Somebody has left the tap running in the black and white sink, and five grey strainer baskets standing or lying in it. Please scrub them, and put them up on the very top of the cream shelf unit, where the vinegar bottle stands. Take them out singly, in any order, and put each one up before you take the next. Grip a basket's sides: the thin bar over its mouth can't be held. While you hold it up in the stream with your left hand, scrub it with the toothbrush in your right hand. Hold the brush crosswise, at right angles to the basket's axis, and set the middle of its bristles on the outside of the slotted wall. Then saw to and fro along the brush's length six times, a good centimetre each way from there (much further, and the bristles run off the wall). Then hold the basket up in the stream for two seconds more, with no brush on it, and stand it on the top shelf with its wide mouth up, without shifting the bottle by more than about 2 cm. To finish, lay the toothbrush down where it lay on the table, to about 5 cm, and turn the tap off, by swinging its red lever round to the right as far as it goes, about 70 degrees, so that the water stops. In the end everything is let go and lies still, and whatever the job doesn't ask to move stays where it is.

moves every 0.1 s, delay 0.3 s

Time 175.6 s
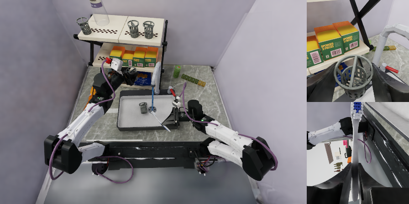C560 R517672316404528507528596506012 L477623377558486580581494441057

L462453541493478505490
L460451540494477505490
L464458540494479505490
L467468540493481505490
L477490544492485504490
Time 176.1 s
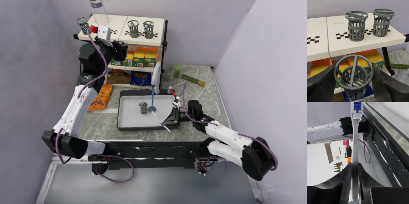C560 R517672316404528507528596506012 L465597390540485590591497459057

L485507548492489504490
L494523549492493503490
L498527548493495503490
L500523541495497502490
L500515534497498502490
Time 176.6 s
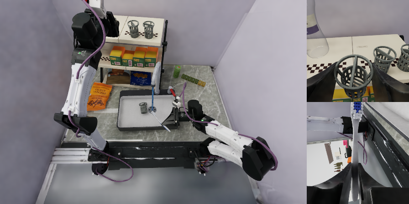C560 R517672316404528507528596506012 L456578408521486597598499479057

L499506522
L498502514
L497505506
L496507503
L496510502
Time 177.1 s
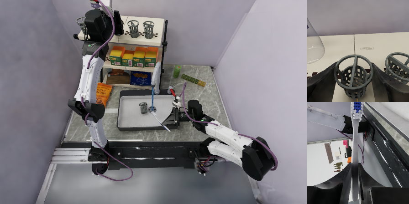C560 R517672316404528507528596506012 L458586423519491598598499481057

L496509501
L495502496
L495504497
L495504497
L495504498
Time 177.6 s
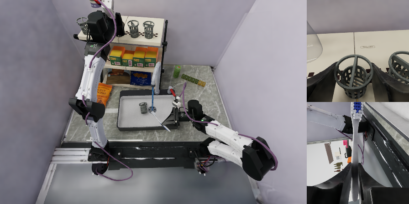C560 R517672316404528507528596506012 L458589425519492598598499481057

L495504498499499501514
L495504498
L495504498
L495498496500499501492
L496495495501499501491
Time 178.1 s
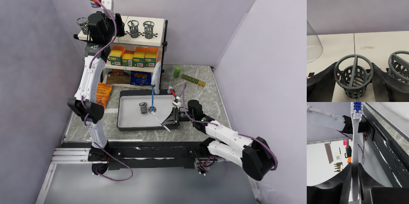C560 R517672316404528507528596506012 L458590424519491598598499481063

L497494495501499501493
L499494495
L499496497
hold
L501501501500500500508
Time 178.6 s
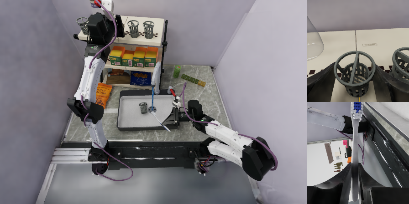C560 R517672316404528507528596506012 L457591424518492598598500482061

L501502501500500500508
L501501501500500500506
hold
hold
hold
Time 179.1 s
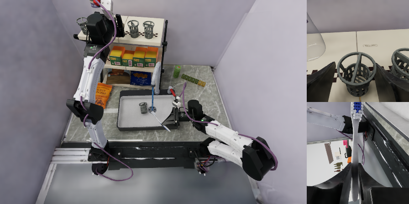C560 R517672316404528507528596506012 L457590424518492598598500482068

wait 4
L500500497
L499500493
L497499482
L495493472
L493485461504500499500
L492477456506500498500
L486478456507499498500
L480483459506497499500
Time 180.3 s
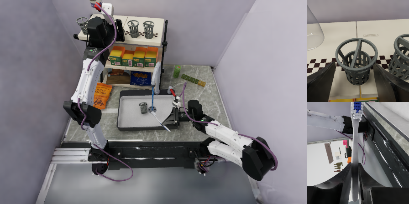C560 R517672316404528507528596506012 L456595419518498598598500482068

L459490477505492499500
L439494494505487499500
L425498507505483499507
L422504513504482500507
L433503518504485500508
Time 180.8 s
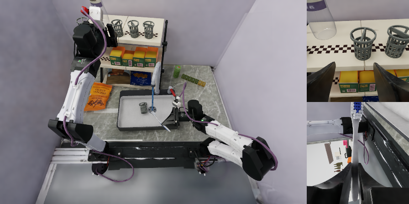C560 R517672316404528507528596506012 L447589403513492599599500487068

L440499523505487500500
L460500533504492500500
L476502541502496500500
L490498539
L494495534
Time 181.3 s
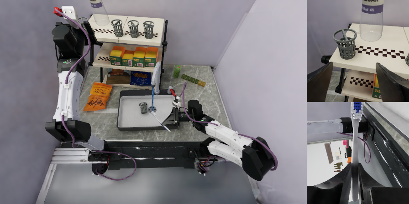C560 R517672316404528507528596506012 L418589406490488599599500510077

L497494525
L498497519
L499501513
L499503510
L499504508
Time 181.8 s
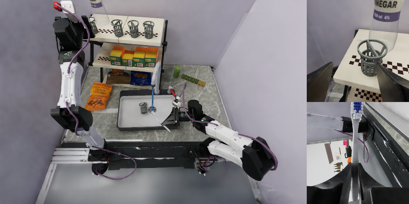C560 R517672316404528507528596506012 L413589417487486598599500513077

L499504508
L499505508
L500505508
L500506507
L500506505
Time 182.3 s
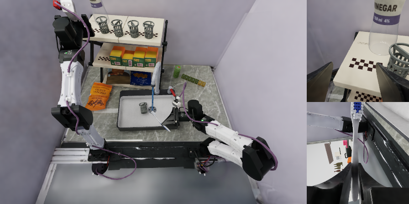C560 R517672316404528507528596506012 L413588418487485598599500513077

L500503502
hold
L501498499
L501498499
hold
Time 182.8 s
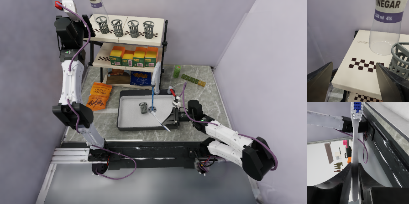C560 R517672316404528507528596506012 L413590420487487598599500513077

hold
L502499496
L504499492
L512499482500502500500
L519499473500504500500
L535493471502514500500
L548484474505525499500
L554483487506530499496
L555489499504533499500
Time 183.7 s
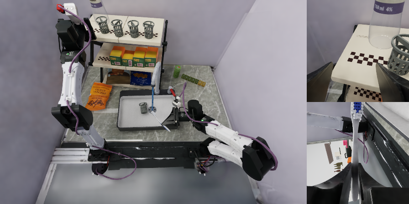C560 R517672316404528507528596506012 L413593419487490599599500513077

L545496512502525499500
L535497521502518499500
L525500524501511499500
L519502522500507498500
L514501515500504498500
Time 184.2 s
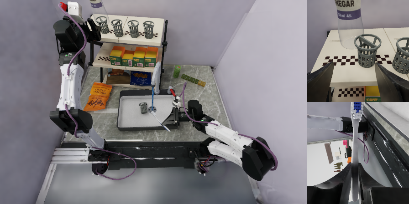C560 R517672316404528507528596506012 L428589415516486598599501484074

L511499509500503498500
L509499503
L508500501
L507502501
L507503501
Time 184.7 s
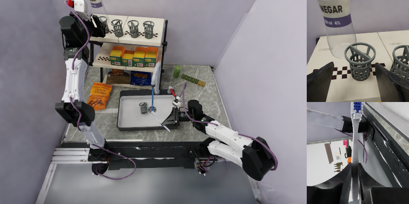C560 R517672316404528507528596506012 L433589423522485596598501478074

L507503501
L507503501
L506503501
L504503501
L502502501
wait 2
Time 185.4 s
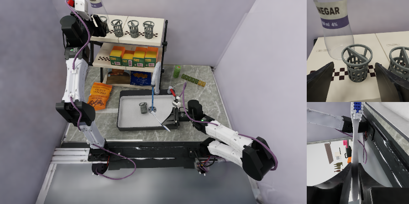C560 R517672316404528507528596506012 L434588423523485596597500477074

hold
hold
hold
L501499502
L502499505
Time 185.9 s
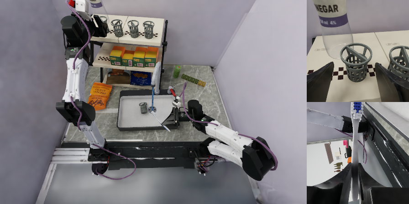C560 R517672316404528507528596506012 L434589423523486596597499476074

L503500511
L504502515
L504504517
L503505517
L502505514
L500503513
L499503509
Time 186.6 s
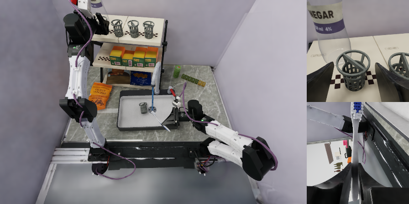C560 R517672316404528507528596506012 L437588428525484596597499475074

L497502507
L496503504499498501494
L495502502499498501494
L495501501
L495501501
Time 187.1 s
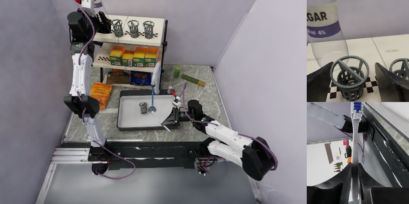C560 R517672316404528507528596506012 L439589431526485595596499473074

L495501501
L495501501
L496501501500498500460
L496501501500498501460
L497501501500498501460
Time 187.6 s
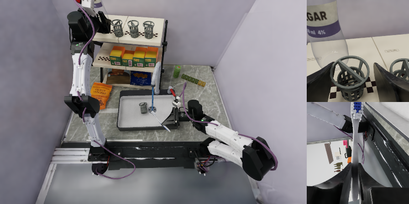C560 R517672316404528507528596506012 L439589432526486595596499473069

L498501501500499501460
L498501501500499501460
hold
hold
hold
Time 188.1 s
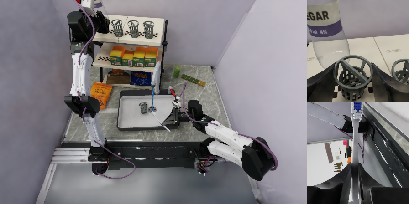C560 R517672316404528507528596506012 L438589432525486596597499475057

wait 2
L499499500
L499498500
L499495498
L500492496
L499488492
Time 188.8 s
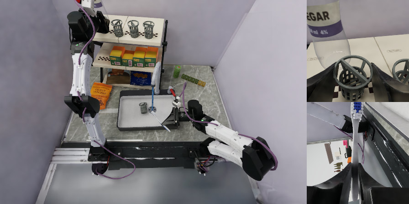C560 R517672316404528507528596506012 L438589432524486596597500475057

L499485488
L498487480
L496489475
L493487461
L491474447504501499490
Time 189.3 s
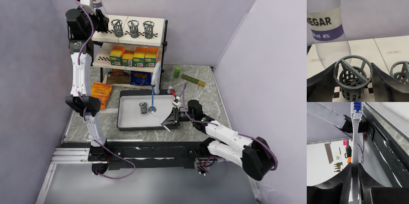C560 R517672316404528507528596506012 L438587431524486596597500476057

L494478438504503499490
L499482436506505499490
L512496440507509498490
L522509443507512498490
L531526445506515497490
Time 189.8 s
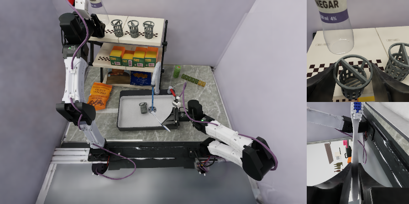C560 R517672316404528507528596506012 L434590419522493597598498478057

L536537447505517497490
L540537446506518496490
L543533444508519496490
L550529445509520496490
L553530446509520496490
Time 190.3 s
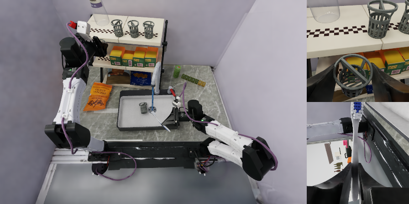C560 R517672316404528507528596506012 L438606399530496595595496469057

L557532451508521495490
L559536455507520495490
L562536460506520495490
L563536463505520495490
L564533467505519494490
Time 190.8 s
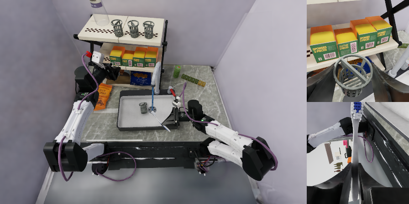C560 R517672316404528507528596506012 L453625382546495589588494453057

L563532470505518493490
L564532474505517493490
L563535477504516493490
L559532478504514493490
L555526479504513492490
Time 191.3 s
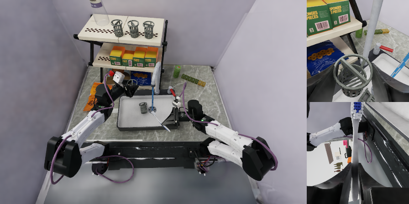C560 R517672316404528507528596506012 L481647368569495572572491431057

R499502503500502501490 L545515482505511491490
R498504506501503503490 L537509484505509491490
R492506517502505505490 L525500487505507491490
R487508529502507506490 L517495488504505492490
R482504536503506506490 L508490490504503493490
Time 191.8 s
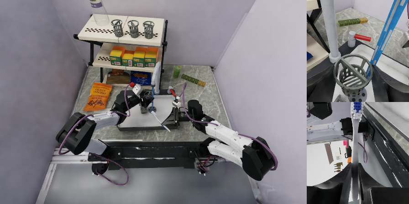C560 R517672317404527508528596505012 L504666361581497558557488419057

R480500538504504505490 L504489491503502494490
R482491534506503505490 L502491492502502494490
R482481534509502506490 L501494492501502495490
R486481527509502506490 L502496491500502496490
R491487520506502504490 L501497491499502497490
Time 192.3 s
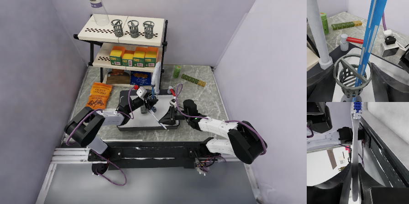C560 R514680323405528510528596498012 L509668360583492555554489416057

R495490514505501503490 L501497492499502497490
R496490511504501503490 L500496495
R497490510504501503490 L500494497
R498491509504501503490 L500495498
R498491509504501503490 L500496499
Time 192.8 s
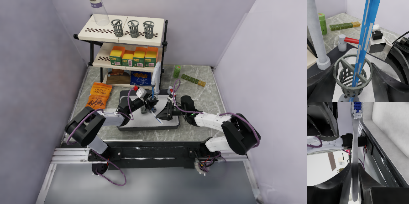C560 R509678330404525512526597503012 L509668359583490554553487416057

R498491509504501503490 L500497499
R498492507503501502490 L500497499
R498494504 L500498499
R499497502
hold
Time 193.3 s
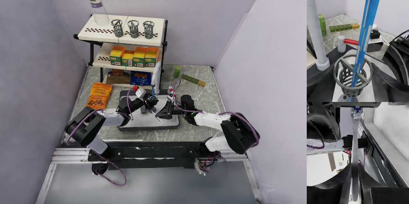C560 R509677332404523513524597504012 L509667359583489554553486416057

L500502500
hold
L501502500
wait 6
R501501501501501499490
R502501502
R504502503502501497490
R506502504504502495490
R507503504505501494490
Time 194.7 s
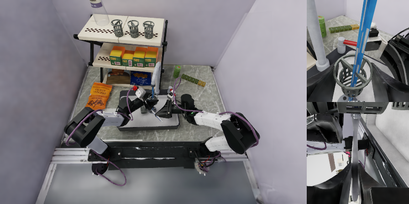C560 R508675333404522514523597506012 L509666358583488554552487416057

R507502503506501494490
R506502502505501495490
R505502500504500495490
R504501499503500497490
R504500500502500497490
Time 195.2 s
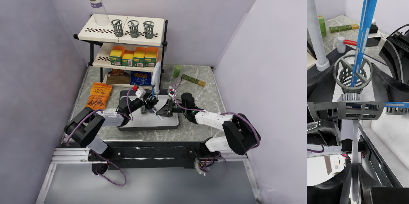C560 R510676335405526517528596508012 L509666358583488554552487416057

R503500499
R503500500
R503500499
R503500500
R502499500
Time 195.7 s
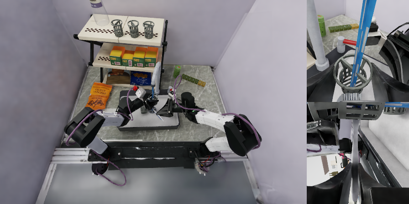C560 R510676335405528516530595510012 L509666358584488554552486416057

hold
hold
hold
hold
hold
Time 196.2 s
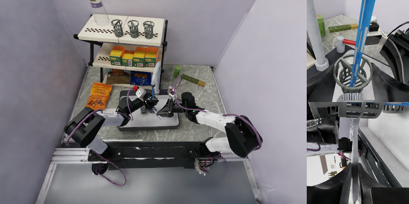C560 R511676334406529516531594510012 L509666358584488553552487416057

R496500508
R492500514
R493499513
R495500510
R503501498
R508501490501501501490
R511501485
